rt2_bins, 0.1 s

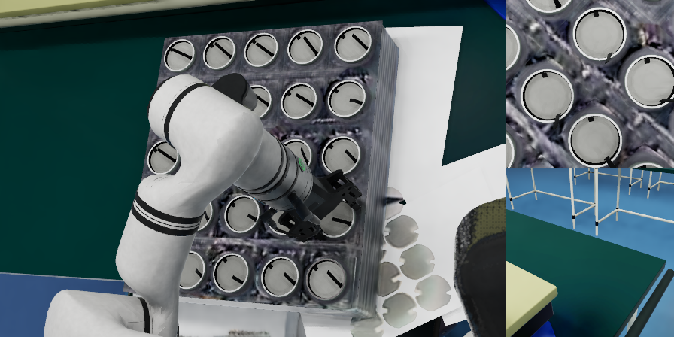R 430 -317 200, 79 23 -58, 28 -96 1, 62. L 283 228 93, 0 0 -100, 37 -93 0, 47. Camera -5 1 936, 39 32 -87, -20 -89 -42

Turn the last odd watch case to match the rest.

0 128 128 128 128 128 128 0 128 128 129 128 128 128 0
